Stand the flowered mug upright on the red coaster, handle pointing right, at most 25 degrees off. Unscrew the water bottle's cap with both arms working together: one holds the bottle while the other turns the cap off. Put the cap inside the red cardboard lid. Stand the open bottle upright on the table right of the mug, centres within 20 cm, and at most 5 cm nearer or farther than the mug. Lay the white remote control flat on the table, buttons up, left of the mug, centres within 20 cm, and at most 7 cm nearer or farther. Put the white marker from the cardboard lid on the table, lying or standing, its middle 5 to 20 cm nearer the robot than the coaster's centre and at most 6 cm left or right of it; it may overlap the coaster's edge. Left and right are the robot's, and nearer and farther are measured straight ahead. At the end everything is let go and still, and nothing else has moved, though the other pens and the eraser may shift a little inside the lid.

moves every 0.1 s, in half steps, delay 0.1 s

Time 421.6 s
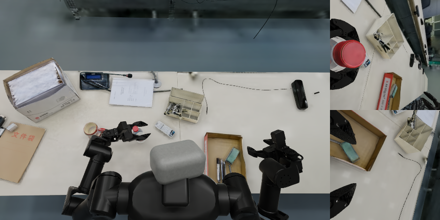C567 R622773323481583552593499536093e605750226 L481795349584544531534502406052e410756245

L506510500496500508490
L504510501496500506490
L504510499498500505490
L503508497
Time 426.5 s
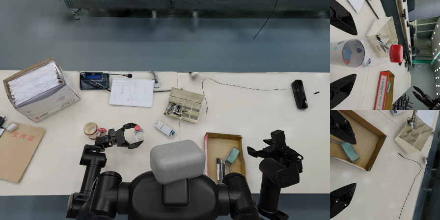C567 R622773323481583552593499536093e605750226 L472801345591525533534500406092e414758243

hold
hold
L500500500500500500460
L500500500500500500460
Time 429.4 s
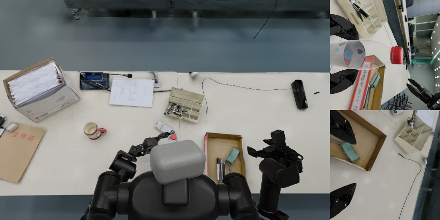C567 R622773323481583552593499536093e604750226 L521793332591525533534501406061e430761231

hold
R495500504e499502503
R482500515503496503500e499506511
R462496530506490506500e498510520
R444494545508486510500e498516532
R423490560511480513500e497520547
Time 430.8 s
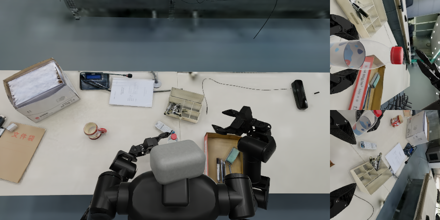C567 R560755355434560545559504581093e601758262 L521792332591525533534501406061e430761231

R323418514520446504500e486482613
R329420495521446499500e485472611
R337426476519446493500e485462611
R349438461520446489500e485452611
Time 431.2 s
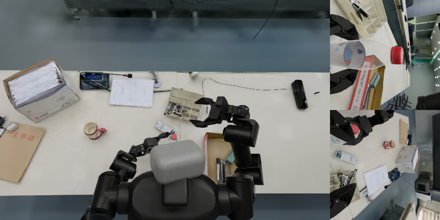C567 R525739354420555524524493597093e598753284 L521792332591525533534501406061e430761231

R361452446519446483500e485442605
R381470437517450477500e486434600
R400486431516452473500e487426591
R421504430517456469500e488420582
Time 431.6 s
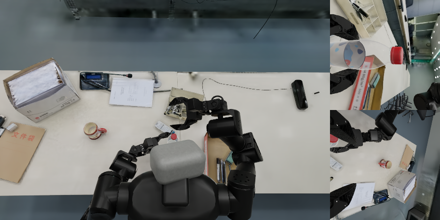C567 R499733342423564502485480597093e595741304 L521792332591525533534501406061e430761231

R442520435516460467500e489416573
R463534443515464463500e491412565
R486542454514470461500e492410556
R504550463514474459500e493408547
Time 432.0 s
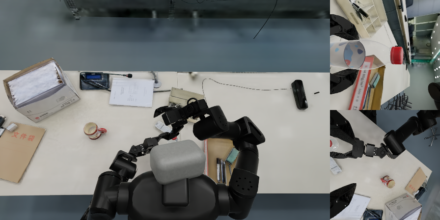C567 R491739329443582491456479587093e593724317 L521792332591525533534501406061e430761231

R521552476514480459500e494410538
R536552488514484459500e495414529
R546550497512488462500e497418522
R553546505508492463500e499422515
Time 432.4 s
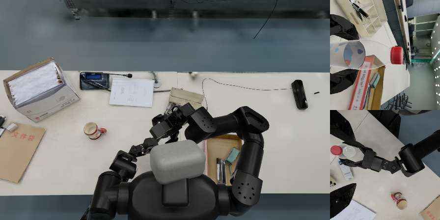C567 R497749325469595493440486579093e592707324 L521792332591525533534501406061e430761231

R557538512509496465500e498428511
R556530517509498470500e498436507
R552524516508498474500e501446502
R546518518507500478500e500454500
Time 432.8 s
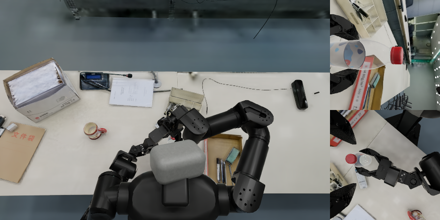C567 R508756327490600497436496577093e591695326 L521792332591525533534501406061e430761231

R541514515505502484500e502462499
R532508512504502488500e502472499
R518504509502502493500e500484500
R508502504e498494501
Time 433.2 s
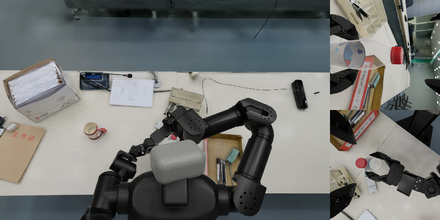C567 R514758329499600500437500577093e591689326 L521792332591525533534501406061e430761231

hold
hold
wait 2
R502512499500500500460
R502524499500500500460
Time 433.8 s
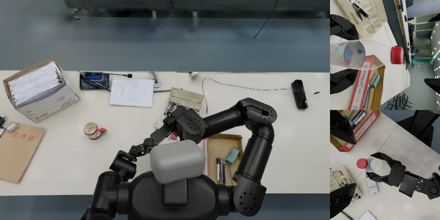C567 R515759330499600500437500578087e592689326 L521792332591525533534501406061e430761231

R503520497499500498461
R501520496500498500478
R499526498500498500492
R502530495
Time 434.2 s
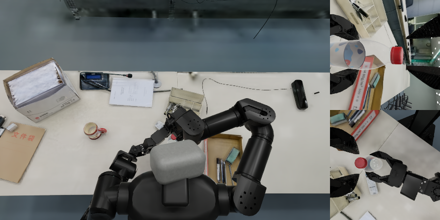C567 R515764329500600500436500577048e592690326 L521792332591525533534501406061e430761231

R501524497
R499518498
R497510499500500500460
R497504499500500500460
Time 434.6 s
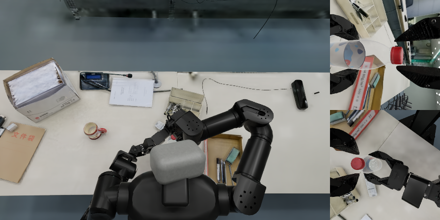C567 R515767329500600500436500577039e592692326 L521792332591525533534501406061e430761231

R499500498500500500462
R499500498500500500470
R500500500500500500470
R500500500500500500470
